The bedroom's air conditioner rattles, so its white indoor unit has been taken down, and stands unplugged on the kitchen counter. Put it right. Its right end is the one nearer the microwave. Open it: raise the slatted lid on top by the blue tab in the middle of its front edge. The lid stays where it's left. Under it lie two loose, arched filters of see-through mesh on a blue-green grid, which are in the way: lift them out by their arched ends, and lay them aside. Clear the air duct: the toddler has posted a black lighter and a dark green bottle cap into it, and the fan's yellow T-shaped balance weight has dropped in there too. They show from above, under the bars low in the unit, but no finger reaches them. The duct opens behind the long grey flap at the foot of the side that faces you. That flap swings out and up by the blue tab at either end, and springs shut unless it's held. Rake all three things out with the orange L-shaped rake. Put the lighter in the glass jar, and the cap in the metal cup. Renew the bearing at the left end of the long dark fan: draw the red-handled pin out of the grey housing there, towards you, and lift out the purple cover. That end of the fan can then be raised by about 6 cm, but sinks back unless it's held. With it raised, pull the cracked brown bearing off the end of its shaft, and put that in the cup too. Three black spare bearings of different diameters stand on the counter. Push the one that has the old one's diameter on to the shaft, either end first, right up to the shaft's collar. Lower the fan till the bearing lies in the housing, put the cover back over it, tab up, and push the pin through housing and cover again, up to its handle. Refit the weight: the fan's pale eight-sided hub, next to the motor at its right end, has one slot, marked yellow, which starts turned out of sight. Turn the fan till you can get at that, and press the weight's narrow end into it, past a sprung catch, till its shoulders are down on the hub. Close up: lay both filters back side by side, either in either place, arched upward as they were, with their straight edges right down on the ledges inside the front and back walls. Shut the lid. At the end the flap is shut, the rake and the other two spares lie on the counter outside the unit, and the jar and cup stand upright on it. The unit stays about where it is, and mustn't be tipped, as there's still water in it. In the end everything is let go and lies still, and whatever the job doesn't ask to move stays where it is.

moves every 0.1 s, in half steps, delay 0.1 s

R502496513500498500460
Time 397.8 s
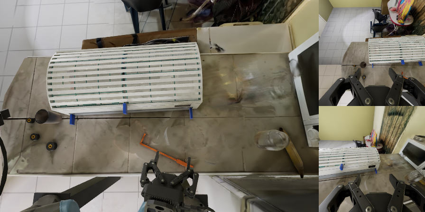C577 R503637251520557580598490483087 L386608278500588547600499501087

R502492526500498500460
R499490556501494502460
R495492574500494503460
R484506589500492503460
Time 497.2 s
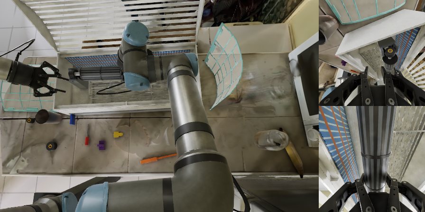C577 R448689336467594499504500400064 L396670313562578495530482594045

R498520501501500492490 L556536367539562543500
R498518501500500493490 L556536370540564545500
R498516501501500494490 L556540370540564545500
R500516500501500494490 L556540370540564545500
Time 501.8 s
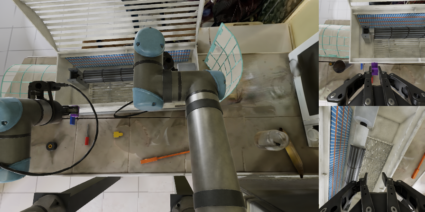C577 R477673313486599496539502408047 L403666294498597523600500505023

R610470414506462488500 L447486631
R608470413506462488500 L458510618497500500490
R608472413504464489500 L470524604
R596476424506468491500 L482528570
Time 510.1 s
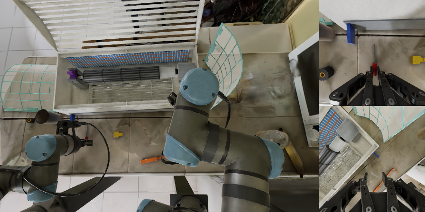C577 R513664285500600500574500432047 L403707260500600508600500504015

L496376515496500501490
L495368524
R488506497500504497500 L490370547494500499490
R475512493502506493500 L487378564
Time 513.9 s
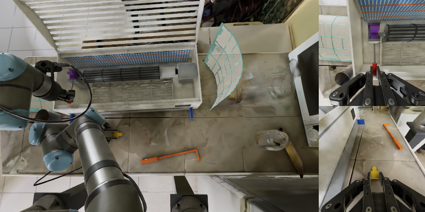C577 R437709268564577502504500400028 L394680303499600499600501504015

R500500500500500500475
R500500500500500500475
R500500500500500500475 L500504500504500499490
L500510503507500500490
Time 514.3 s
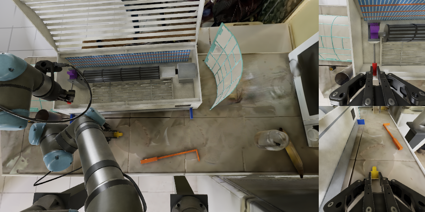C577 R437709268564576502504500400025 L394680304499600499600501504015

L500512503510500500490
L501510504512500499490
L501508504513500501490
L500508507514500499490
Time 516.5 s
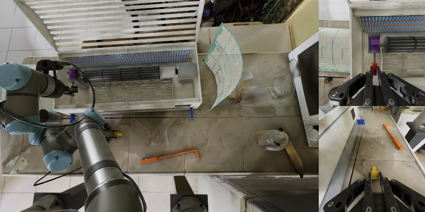C577 R437709268564576502504500400025 L393684313499599516600500504015

L500500527502500499490
L500500527
L500500527
L498498521
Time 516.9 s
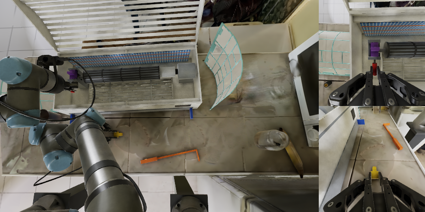C577 R437709268564576502504500400025 L393684318499599516600500504015

L499500516
L500500500
L500500500
L501500487
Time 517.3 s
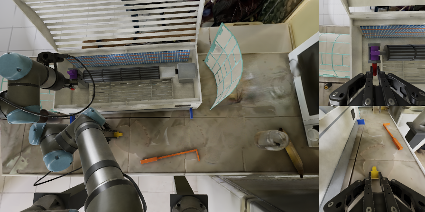C577 R437709268564576502504500400025 L393684320499599516600500504015

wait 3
L501500502
L501500504
L499500506
L500500507
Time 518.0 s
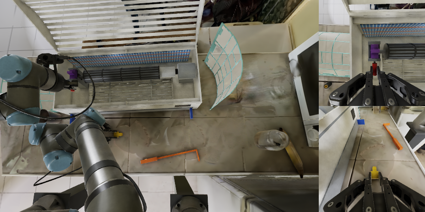C577 R437709268564576502504500400025 L393684319499599516600500504015

L499500506
L500500507
L500500507
L500500507
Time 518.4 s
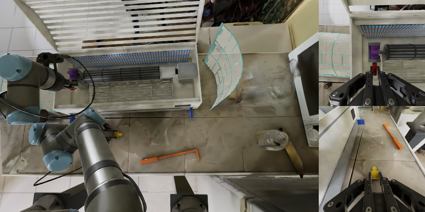C577 R437709268564576502504500400025 L393684320499599516600500504015

L500500507
L501500504
L501500504
hold
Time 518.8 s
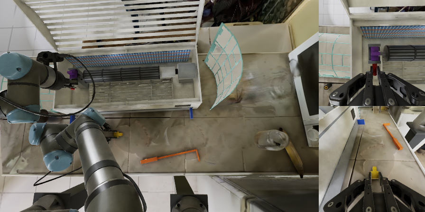C577 R437709268564576502504500400025 L393684321499599516600500504015

hold
hold
R500486500 L501500502498500501521
R500470500 L501498502498500501521
R505430506501486502490 L500482500498500501521
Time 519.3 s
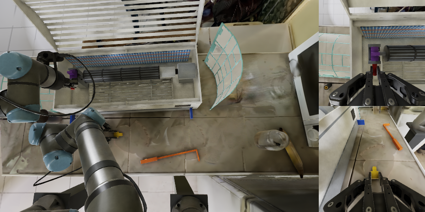C577 R437708268564576502504500400025 L393684321499599516600500504015

R511402512500470503490 L500466500500500500513
R533380528498450501490 L508452501500500500465
R548378539497440502490 L518452501500500500464
R574390557498436501490 L555474504497500500464
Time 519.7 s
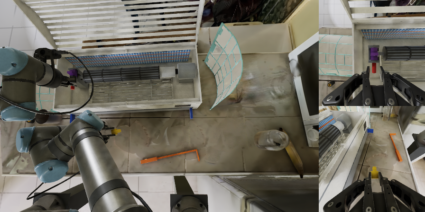C577 R440690272562577515524499403025 L394679321499599515600500504028

R586404566498436504490 L584496506496500501480
R600426575497436502490 L625516507493502500500
R603434578497436502490 L642522507492502499500
R610452583498436501490 L643522509492500499500
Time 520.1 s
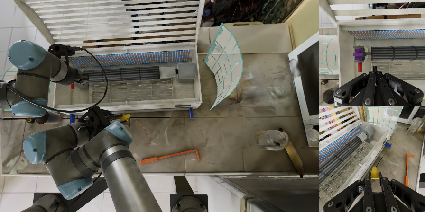C577 R456673284549579537561498421025 L410678322499599513600500504000

R612462584497436502490 L629520507493500500500
R614480585497436502490 L590514504
R613490586497436502490 L561510502496500501500
R612512584497436502490 L523504501
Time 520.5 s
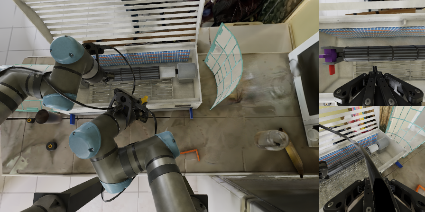C577 R474667297532580550585498448025 L431681323500600509600500504000

R610526583497436502490 L511502502
R590552565497442502490
R570568551500448503490
R537564527498464501490
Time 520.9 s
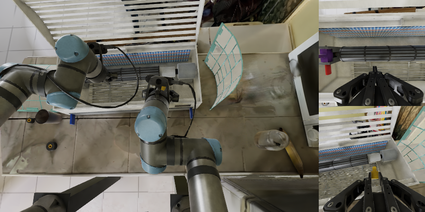C577 R495673313506582557599500489025 L434681324499600508600500504000

R523546518498476501490
R506522505498490501490
R504510502
hold
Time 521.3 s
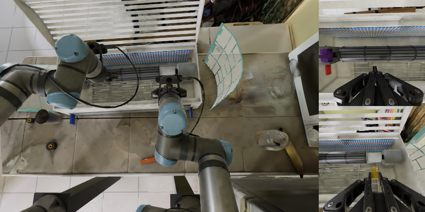C577 R499680316498582557600500504025 L434681324499600508600500504000

hold
hold
L500514497
L499526496
L499556496
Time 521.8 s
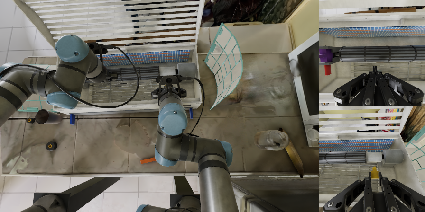C577 R499680316497582557600501504025 L434683324499600508600500504000

L499576496
L499578506
L499564513
L499534518
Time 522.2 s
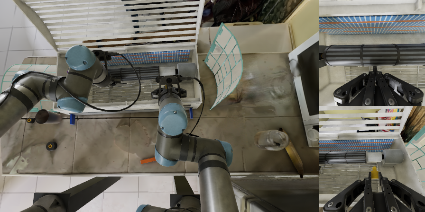C577 R499680316497582557600501504025 L434695324499600508600500504000

L497514520
L498490514
L498484507
L498472504
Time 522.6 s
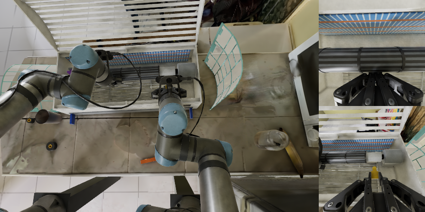C577 R499680316497582557600501504025 L434698326499600507600500504000

L498468504
L500466503
L500466503
L499466506
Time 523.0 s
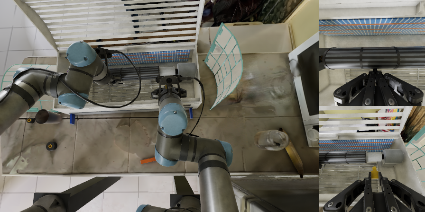C577 R499680316497582557600501504025 L434693326499600507600500504000

L498466507
L498468511
L498470514
L499478506
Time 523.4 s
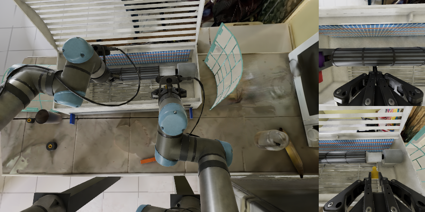C577 R499680316497582557600501504025 L434688326499600507600500504000

L499480496
L499484486
L500486483
L499492488
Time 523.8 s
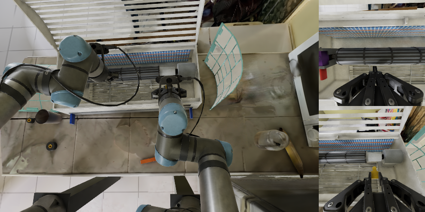C577 R499680316497582557600501504025 L434685325500600507600500504000

L499494496
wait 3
L500508497
L501520494
L501546494503500500500
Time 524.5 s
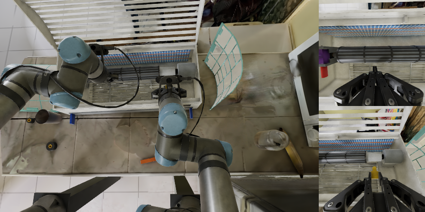C577 R499680316497582557600501504025 L434685324500600508600500504000

L502566496
L501566504
L499554513
L497528517
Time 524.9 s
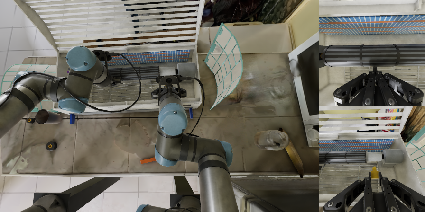C577 R499680316497582557600501504025 L434695324499600509600500504000

L499512518
L498492511
L499484506
L498474504
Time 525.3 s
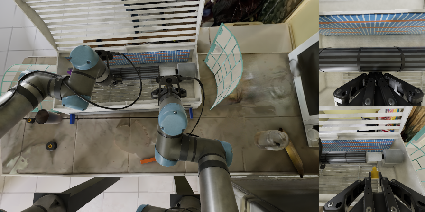C577 R499680316497582557600501504025 L434697326499600508600501504000

L498468504
L498468504
L499468506
L499468506
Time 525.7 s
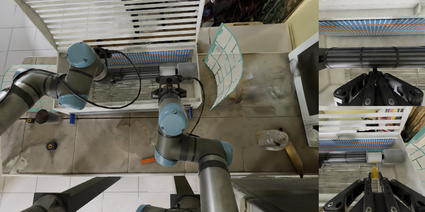C577 R499680316497582557600501504025 L434693326499600508600501504000

L499468508
L499468513
L499474513
L499478506
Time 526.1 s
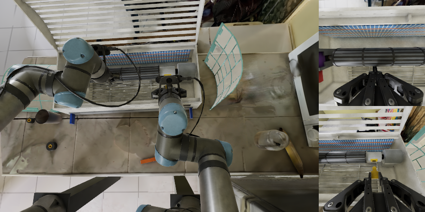C577 R499680316497582557600501504025 L434688326499600508600501504000

L498484494
L499488486
L500490483
L502494489
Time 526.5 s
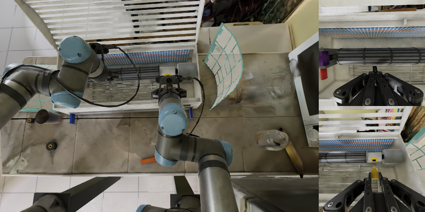C577 R499680316497582557600501504025 L434685326499600509600500504000

L500498493
hold
hold
hold
